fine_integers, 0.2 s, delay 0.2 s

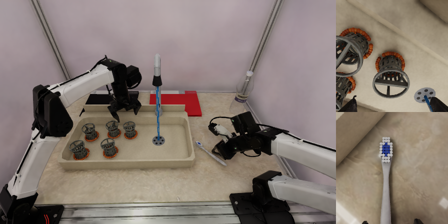R 204 -292 60, 45 35 -82, 62 -78 0, 37. L 356 102 127, 4 -3 -100, 51 -86 5, 78. Camera -199 -35 638, 75 -7 -66, -7 -100 2
20422,-29182,6013,-26671,-9283,-8336,3711,35615,10164,12741,29900,8158,492,7837

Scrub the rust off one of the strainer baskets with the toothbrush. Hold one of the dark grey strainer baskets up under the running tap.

20238,-29131,5935,-26643,-9356,-8231,3642,35470,10205,12678,29944,8239,394,7782
